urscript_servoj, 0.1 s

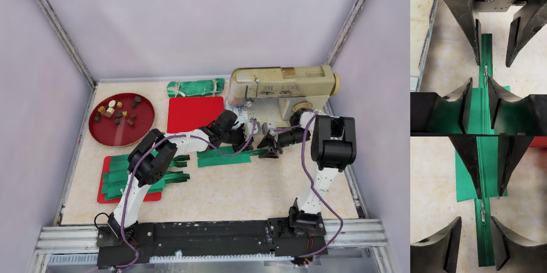R joints -9 111 63 -59 -60 -108, 298 -222 37, -1 88 -47, 100 0 -3, 41. L joints -50 128 87 7 32 22, 318 -183 58, 6 -88 -47, -100 -5 -3, 22. Camera -168 6 954, 51 0 -86, -4 -100 -2
servoj([-0.1575, 1.9424, 1.1071, -1.0295, -1.0505, -1.8911]) # right
rq_move(138) # right
servoj([-0.8680, 2.2323, 1.5155, 0.1271, 0.5549, 0.3832]) # left
rq_move(193) # left

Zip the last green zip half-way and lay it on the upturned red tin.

servoj([-0.1768, 1.8986, 1.0721, -1.0474, -1.0657, -1.9249]) # right
rq_move(134) # right
servoj([-0.8883, 2.3073, 1.5629, 0.1079, 0.5414, 0.3665]) # left
rq_move(192) # left
